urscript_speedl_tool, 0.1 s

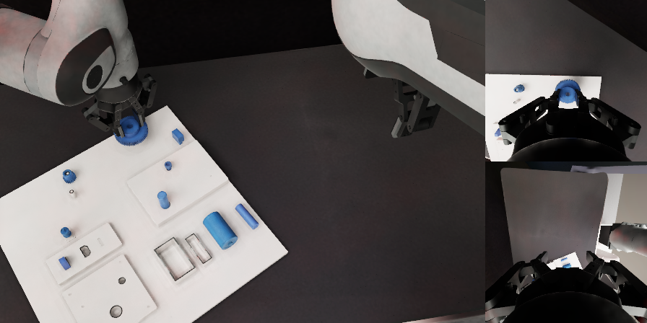R 173 482 381, 1 100 2, 23 2 -97, 85. L -210 734 531, -2 100 3, 80 0 60, 31. Camera 797, 0 85 52, 100 0 0

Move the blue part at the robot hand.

speedl(in_tool([0.000, 0.000, 0.000, 0.00, 0.00, 0.00]), a=5) # right
rq_move(0) # right
speedl(in_tool([-0.064, -0.238, 0.003, -0.03, 0.23, -0.01]), a=5) # left
rq_move(255) # left
